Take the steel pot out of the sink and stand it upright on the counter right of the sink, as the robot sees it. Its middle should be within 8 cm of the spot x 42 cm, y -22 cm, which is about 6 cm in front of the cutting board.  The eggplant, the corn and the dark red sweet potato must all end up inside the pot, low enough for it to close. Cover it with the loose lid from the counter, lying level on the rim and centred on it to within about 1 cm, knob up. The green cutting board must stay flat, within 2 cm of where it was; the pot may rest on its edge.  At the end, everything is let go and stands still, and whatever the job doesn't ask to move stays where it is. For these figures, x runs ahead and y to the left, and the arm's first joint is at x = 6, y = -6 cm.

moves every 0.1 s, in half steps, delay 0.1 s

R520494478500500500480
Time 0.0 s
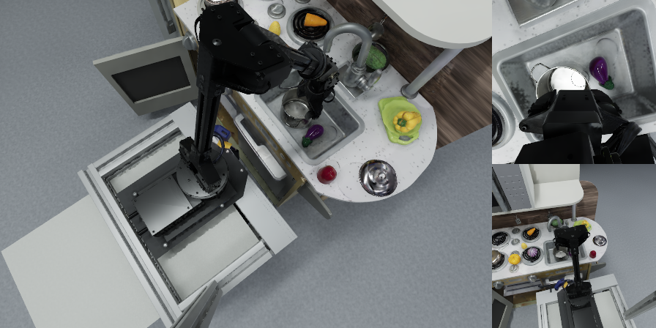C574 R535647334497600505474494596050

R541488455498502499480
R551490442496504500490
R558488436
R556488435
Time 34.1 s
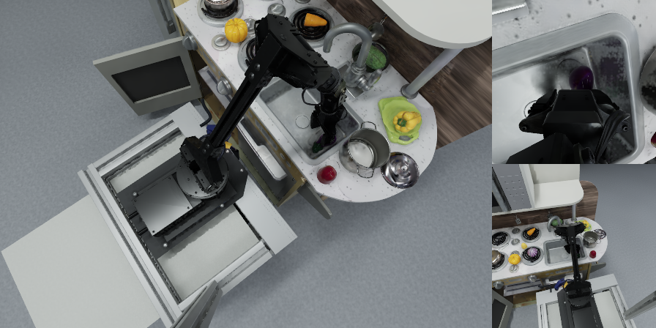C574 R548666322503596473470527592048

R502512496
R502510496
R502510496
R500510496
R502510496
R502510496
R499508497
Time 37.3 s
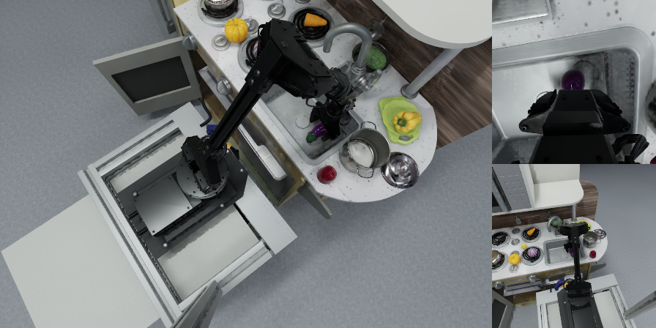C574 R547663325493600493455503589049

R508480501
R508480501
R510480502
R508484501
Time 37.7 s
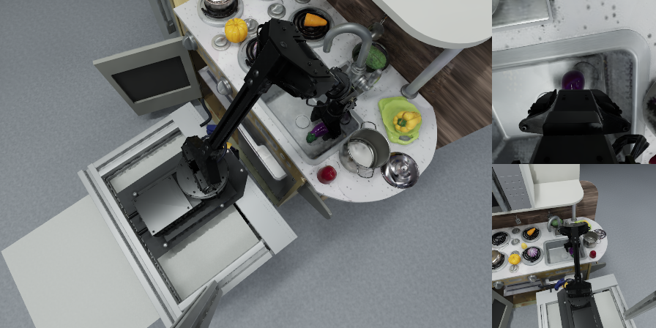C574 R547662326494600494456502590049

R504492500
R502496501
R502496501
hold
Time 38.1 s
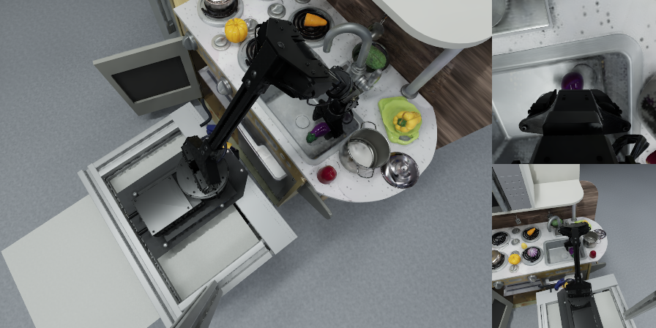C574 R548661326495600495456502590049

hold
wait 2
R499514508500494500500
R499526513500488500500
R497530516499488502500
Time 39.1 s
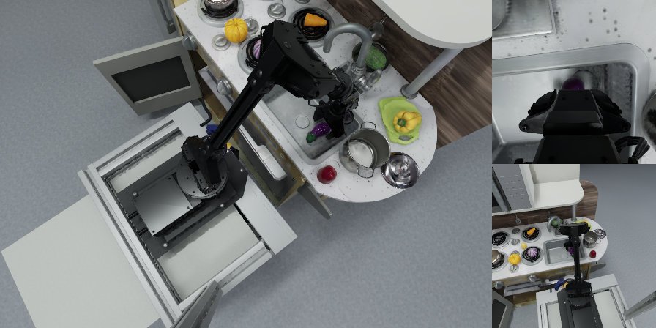C574 R549664326496600495451502587049

R493526506497492501500
R493524506497494501500
R494524508499494502500
R494520508499494502500
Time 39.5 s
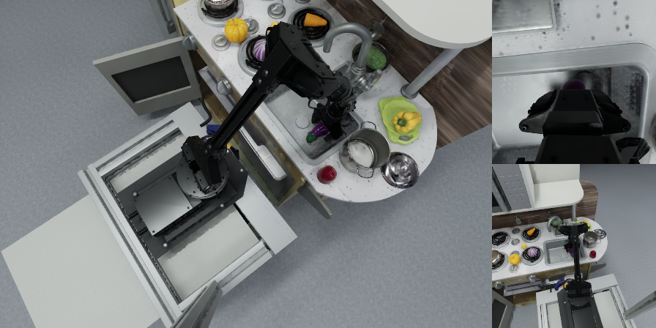C574 R549667326495600495449502586049

R493516506500496500460
R495510507500496500460
R493510506499496502462
R494510504499496502464
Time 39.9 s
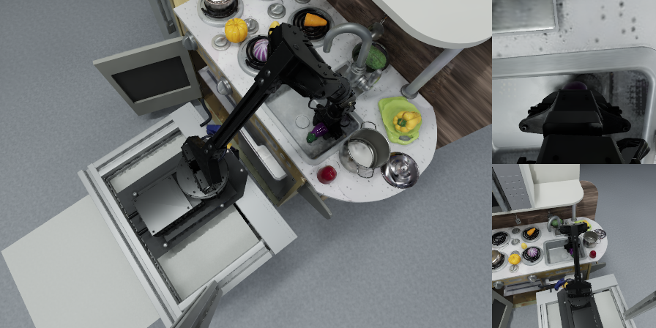C574 R549668327496600495448502585036

R492510503497498501464
R492508503499498502464
R495508502
R495508502
R497506503
R497506501
R497504501
R498504499
hold
R498472499501500498490
R495444496502500496490
R501420498507500490490
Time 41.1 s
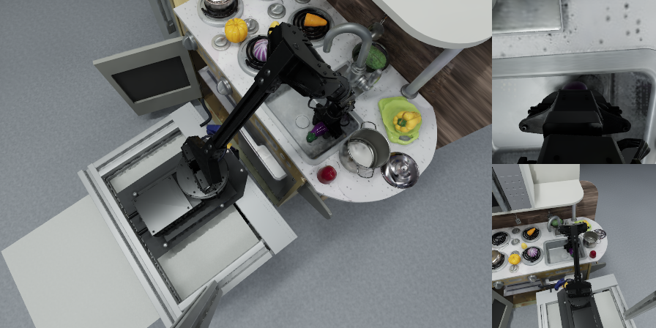C574 R549667327496600495447502585036

R512404498510502482490
R511402494511502481490
R507404488510502482490
R509410484512502483490
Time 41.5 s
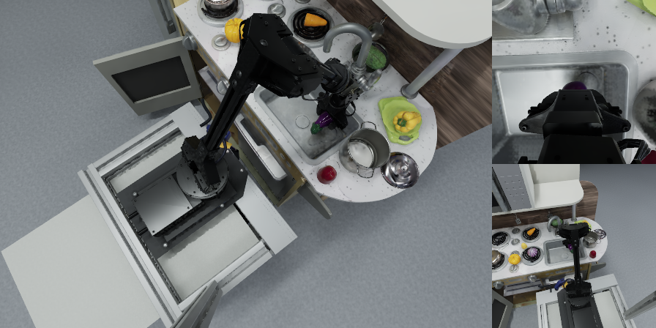C574 R549652329508600502445503584036

R512416481512504483490
R516422472509504484490
R522424464509504484490
R515448470507506490490
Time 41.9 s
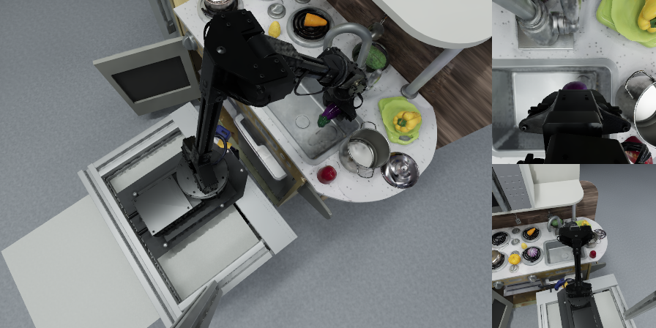C574 R551640327517598509444502583036

R507470479502506496490
R502482486
R502482486
R504482486
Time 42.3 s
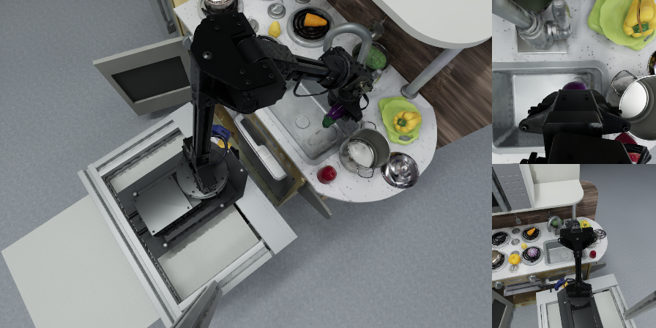C574 R552638326518598509445502583036

R504482486
R502488490
R501492494
R501496498
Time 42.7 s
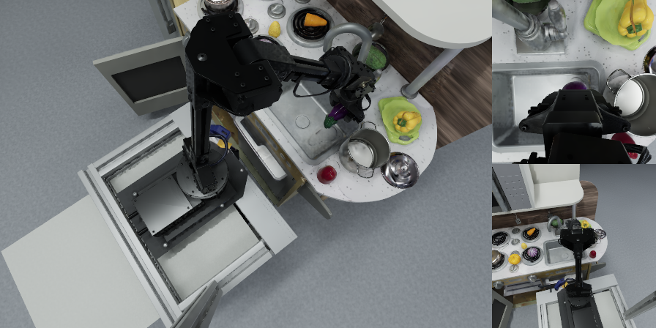C574 R552636325519598510446502584036

R501498498
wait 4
R513478484505502493490
R527458468510502487490
R538450458511504485490
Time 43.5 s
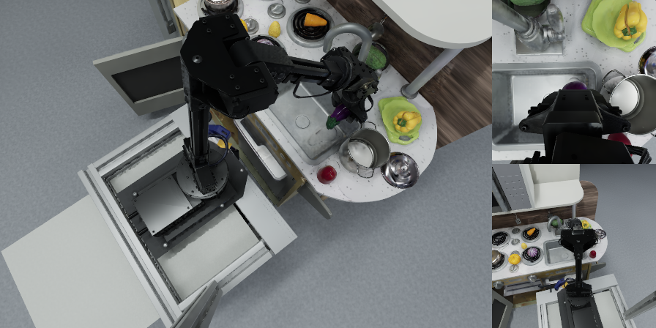C574 R555632322522597512445502584036

R541454455509502484490
R544468449509504484490
R544478443512504483490
R540506443512504483490
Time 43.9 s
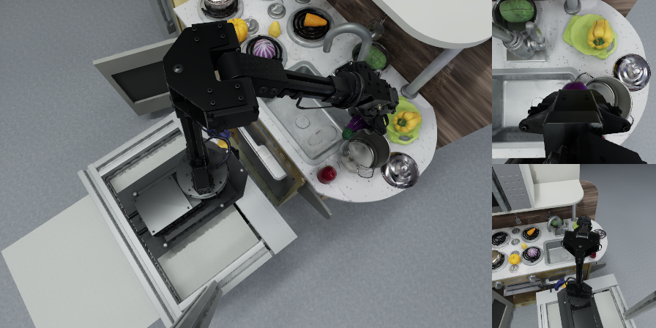C574 R560627312529594519444500583036

R535526445510506482490
R517526466505504493490
R504542486
R499548502500502500490
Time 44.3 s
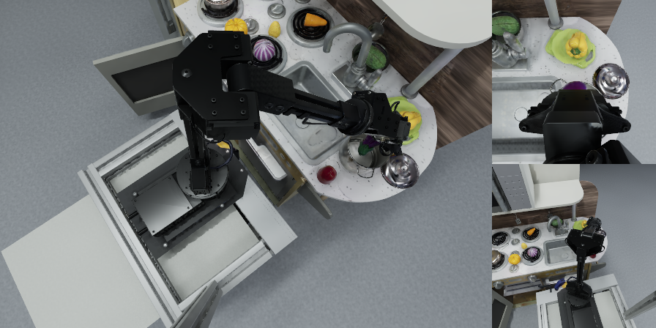C574 R567628306540589524445502584036

R497550501
R498534504
R500528504
R500528504
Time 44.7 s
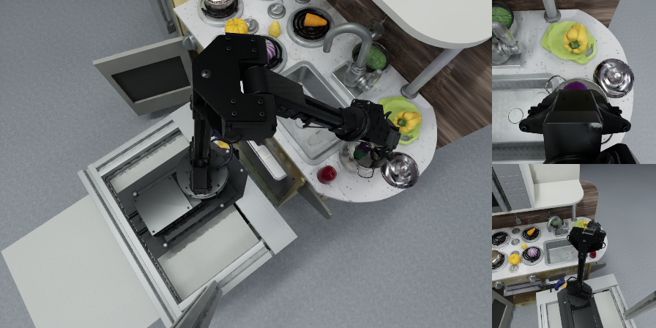C574 R567634305540588524446502584036

R498530504
R498528504
R498524504
R498526504
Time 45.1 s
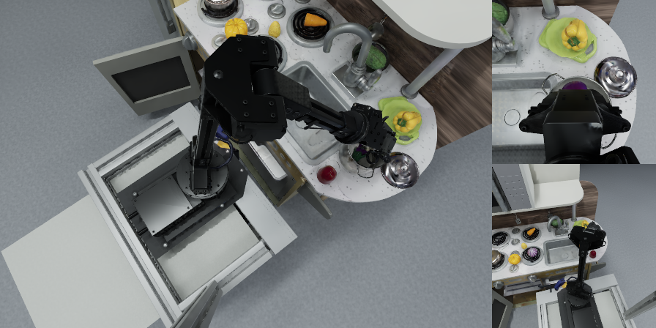C574 R567638305540589524447502584036

R498526506
R497522503
R497516503
R499512502
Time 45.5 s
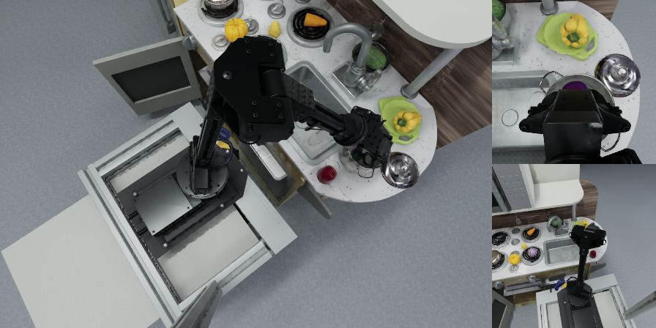C574 R567640305540589524447501585036

R499510502
R499510502
R498510504
R498510504
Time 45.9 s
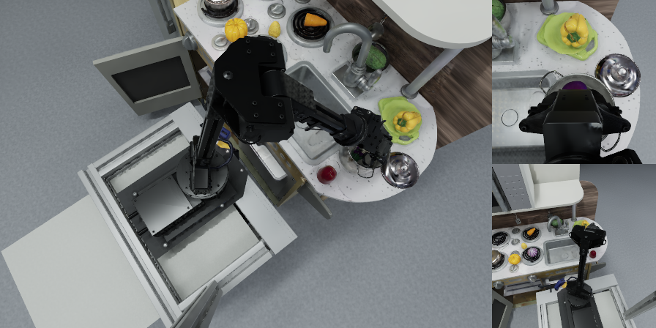C574 R567641305540589523447502585036

R499508502
R499504502
hold
hold
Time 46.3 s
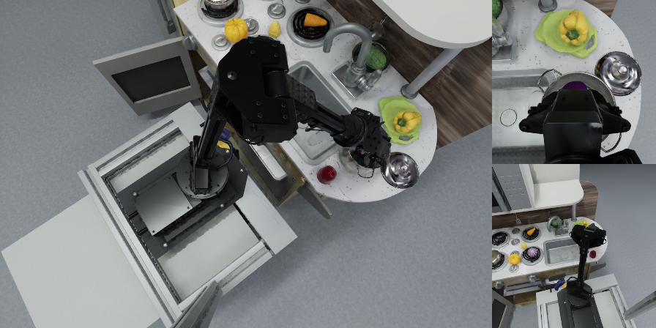C574 R567642305540589523447502585036

hold
R499500502502500501514
R501498503501500498507
R500500500500500500505
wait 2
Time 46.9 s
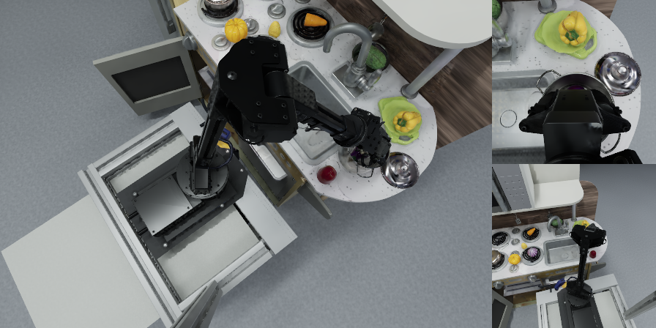C574 R567642305540589523448501585043

hold
R498470495
R494442489
R493426491499506502500
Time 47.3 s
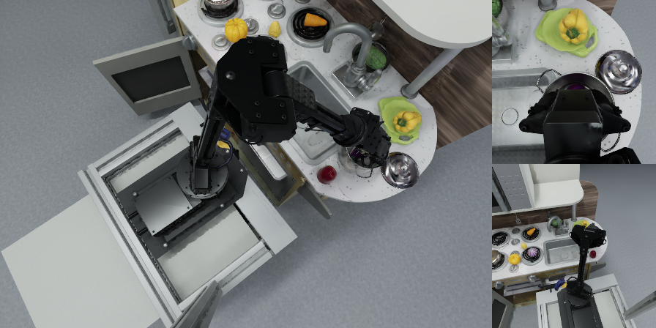C574 R565639305537590523447500585043

R495420491498514504500
R477442482497520512506
R465454470495526515506
R458466462494530519500
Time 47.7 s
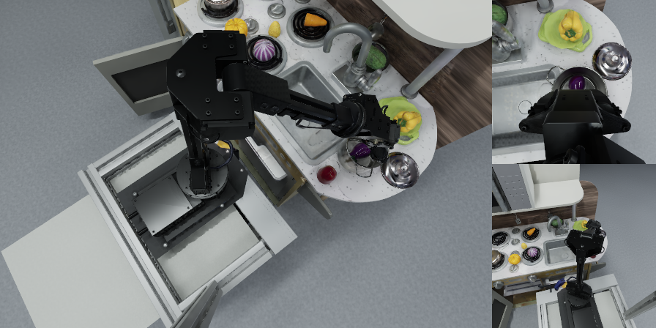C574 R560629303529594516460497592048

R456470461494530519500
R456476461494530519500
R452484460493532521500
R457506464493532521500
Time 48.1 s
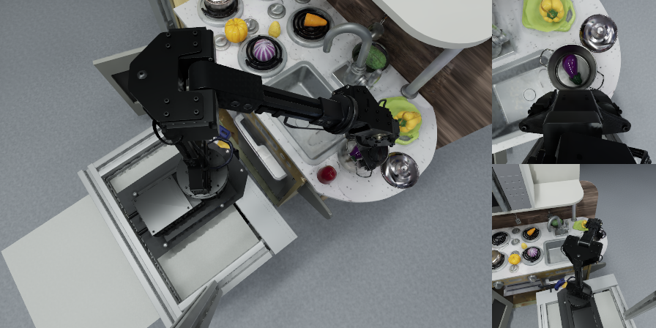C574 R551624297516598507481496598048

R463526469493532521500
R476522479496520514500
R488524488498516514500
R495534491497522516500
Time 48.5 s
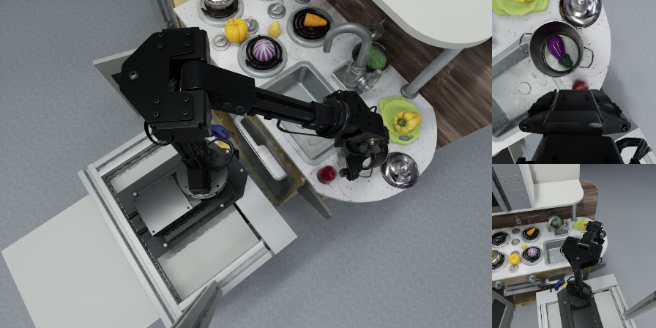C574 R547628294507600502498498600048

R497532492495518515500
R498524495496510509500
R497520497498506506500
R500520496498506506500
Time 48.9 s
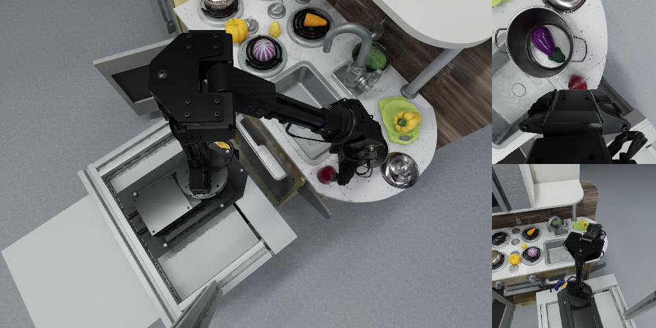C574 R546634293498600500508500600048

R500516496498504504500
R500516496499504502500
R502514496499504502500
R502514494499506502500
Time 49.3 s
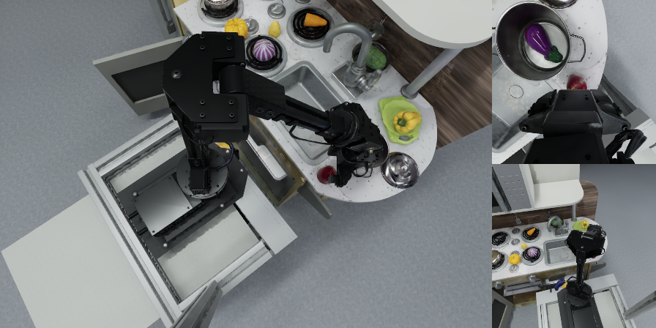C574 R546637293495600500510501599048

R504510495
R502504496
R504500495
R504500495
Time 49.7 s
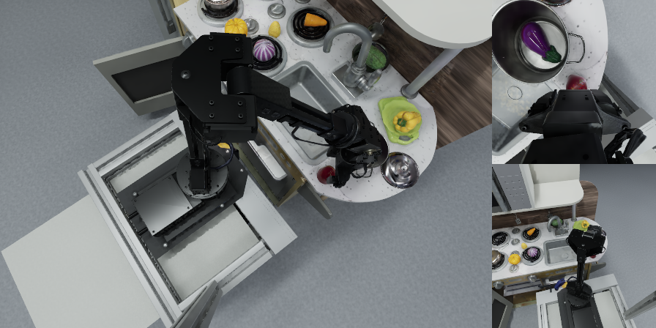C574 R546638293495600500512501599048

R502500494
R504500495
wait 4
R500512500
R499524502
R497526501
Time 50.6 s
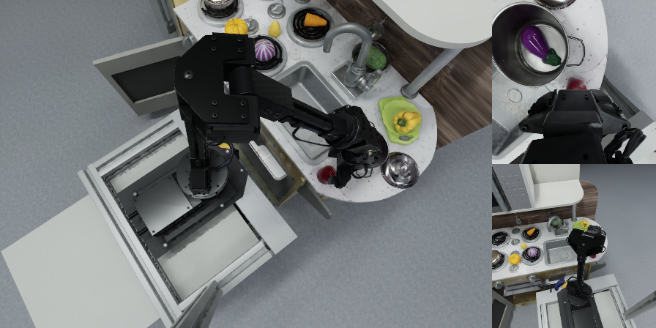C574 R547640292497600499512501599048

R494518499
R496514500
R497514501
R496516498
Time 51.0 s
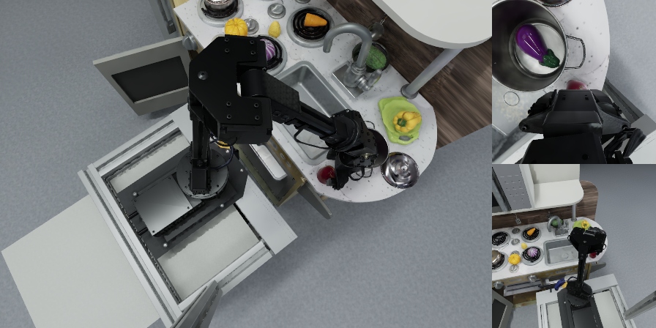C574 R547643292496600499512501599048

R496518500
R496518500
R494514499
R496508500499498502460
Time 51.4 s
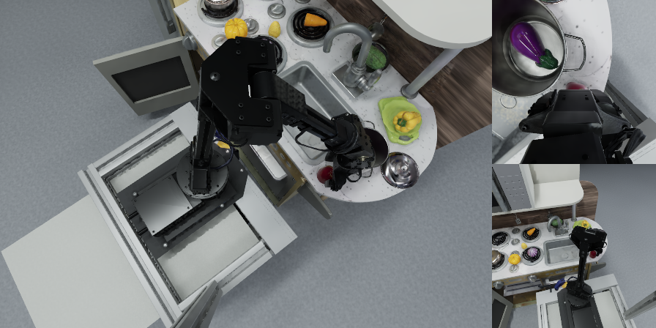C574 R547646292496600499513501599048

R496502500499500502460
R497500501499500502464
R497502501501500503465
R497502501501500503466
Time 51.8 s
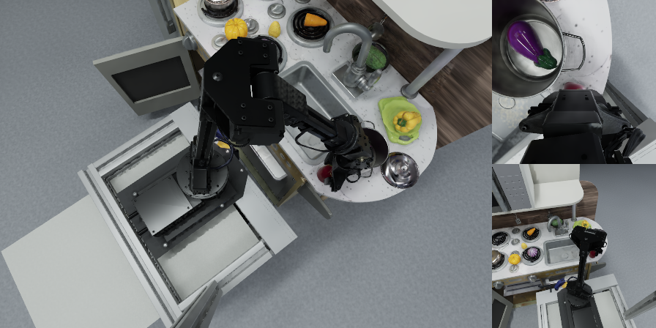C574 R547646292496600499513502599035

R497500501501500503466
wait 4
R502472501
R506442501500502500490
R508428501499512497490
R515418505500518491490
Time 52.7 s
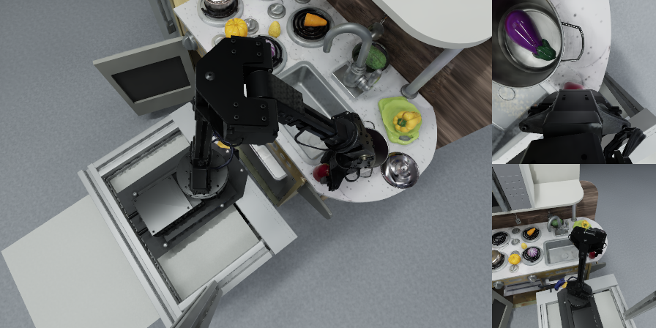C574 R545641292490600499516503599035

R518422510501520494490
R522424514501520494490
R518450510501510494490
R509476508501500494490
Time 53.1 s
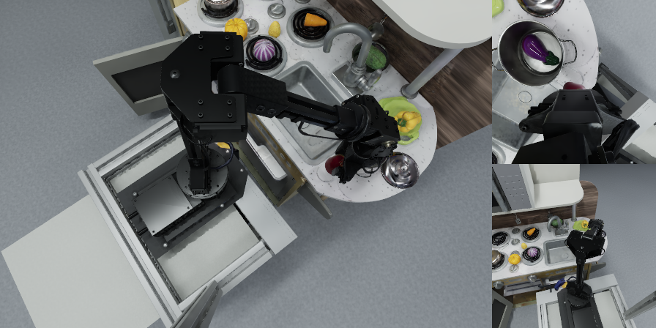C574 R548629293492600500529502596035

R502488505
R502488505
R500490504
R501490503
R501492503
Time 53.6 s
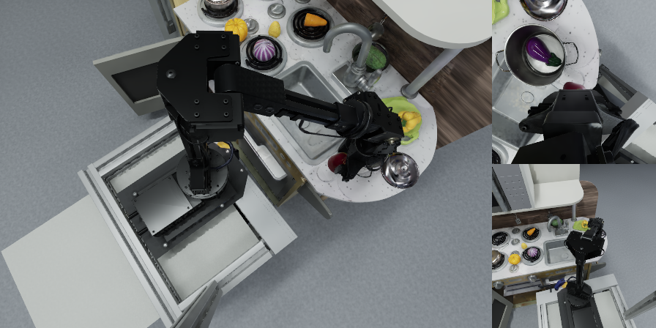C574 R548628294492600500529502596035

R502494501
R502496501
hold
hold
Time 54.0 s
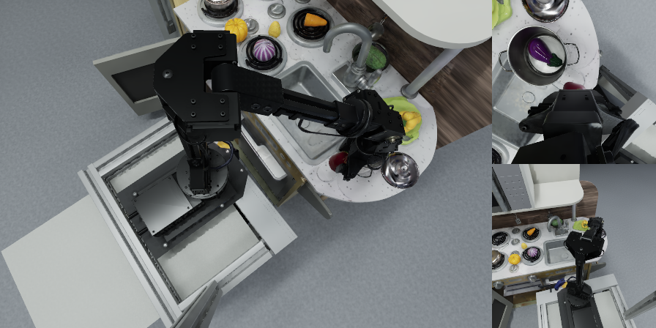C574 R549628294493600500529502596035

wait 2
R521488518500510500490
R542478533500522500490
R555492544499522497490
R553518543499520502490
R542542533499516506490
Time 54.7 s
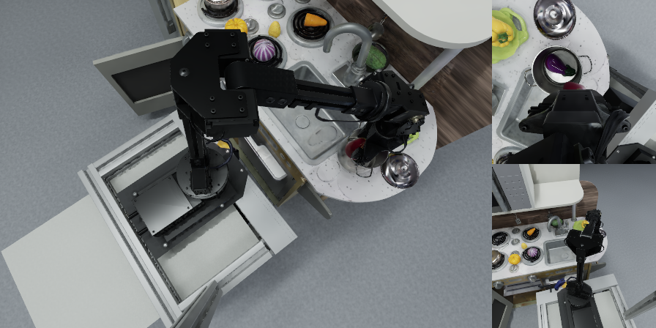C574 R559624301496600501545500589035

R531550524498514506490
R518544514498510504490
R508538506
R503536499
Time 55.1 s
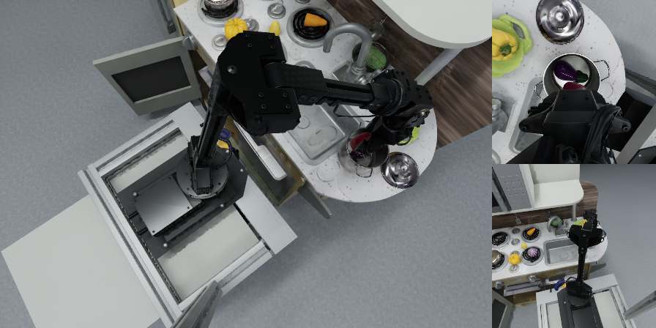C574 R563630305494600501551502586035

R499536497
R496528498
R496526498
R496526498
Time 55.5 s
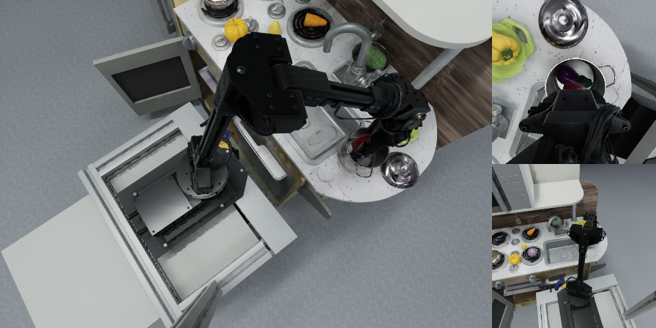C574 R565633305496600502551500586035

R496528498
R496528498
R496528498
R496528498
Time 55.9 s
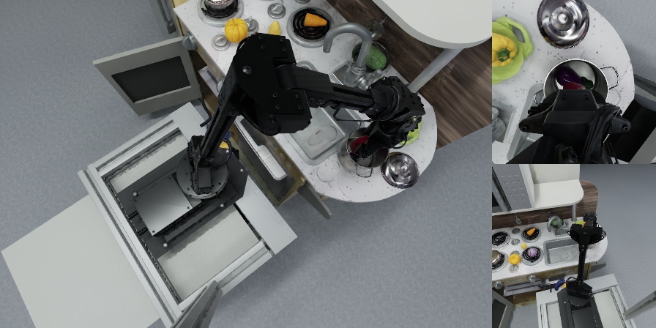C574 R565636305496600502551500586035

R496522498
R497514497
R497512497
R497512497
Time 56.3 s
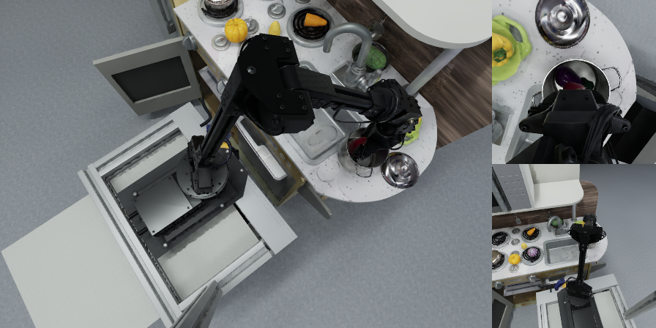C574 R565637305496600502551501586035

R497512497
R497510497
R499506497
hold
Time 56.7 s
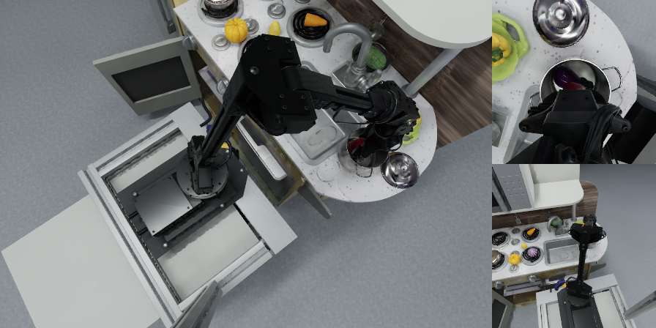C574 R564639305495600501551501586035

hold
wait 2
R500500500500500500514
R500498500500500500506
hold
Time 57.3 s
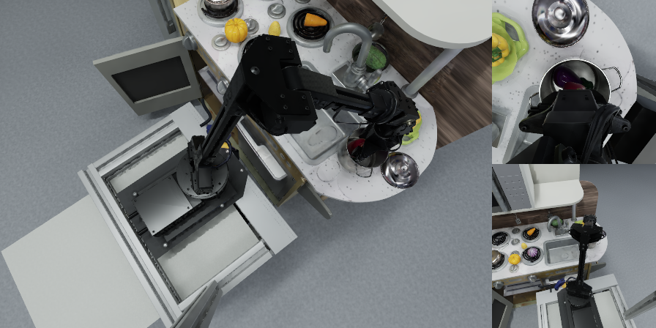C574 R564639305495600501551502586042

hold
hold
hold
hold
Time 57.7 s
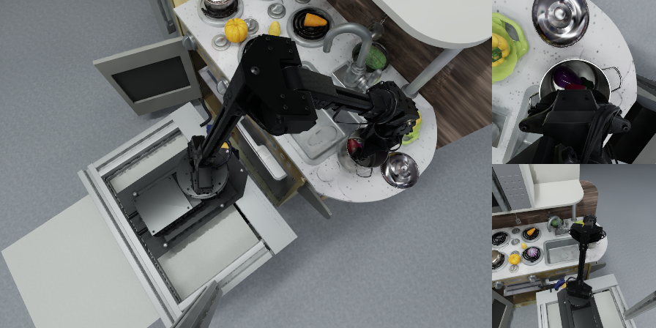C574 R564639305495600501551502586041

R503470499
R504440500
R486442518500488500500
R474448535502476494500
R460470552501468498509
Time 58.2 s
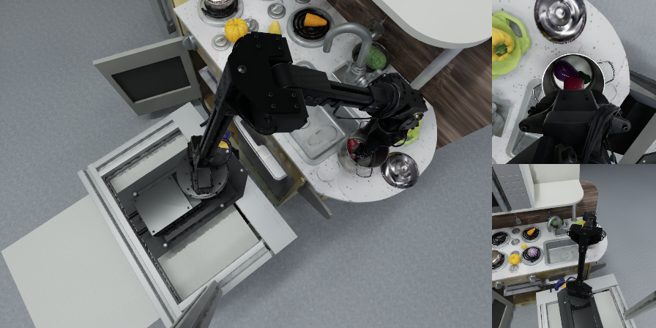C574 R562631307495600501546501589041

R455480563500466500509
R453486564500466500505
R453488564500466500500
R451490562500466500500
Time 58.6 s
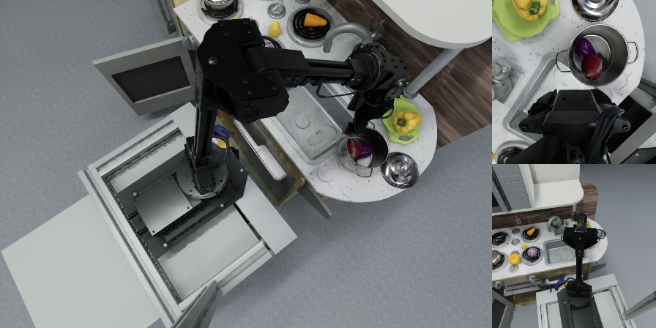C574 R553629320495600500526502596048

R449492563500464500500
R451492562501466498500
R450492561501466498500
R450496559500466500500
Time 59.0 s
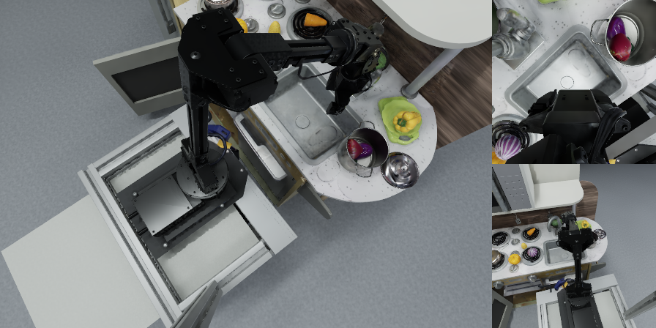C574 R543628331494600498504502600048

R450498559500466500500
R451500562501466498500
R453502563501466498500
R455504563500466500500
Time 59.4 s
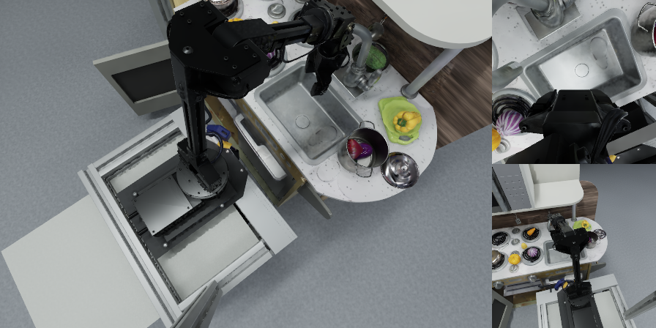C574 R533629342495600497483502598048

R457502564502466501500
R459510565499466502500
R464508569500466500500
R469512572500466500500
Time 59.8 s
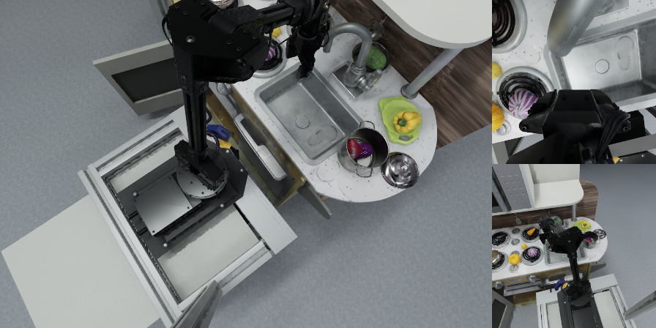C574 R525630354495600496461502592048

R473514571500466500500
R481514570500466500500
R481516570497468501500
R481516570497468501500
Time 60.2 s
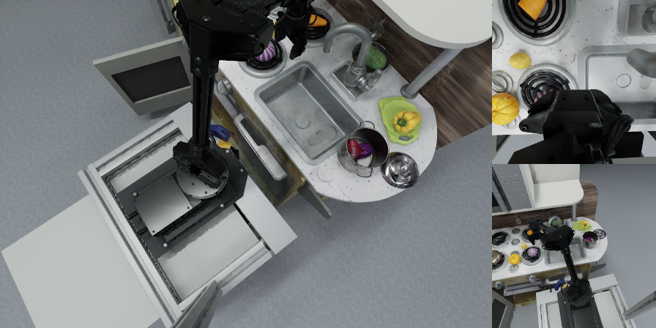C574 R521633368497600496442502581048

R480516572497468501500
R481516568497468501500
R483516560499470502500
R486512542499480502500
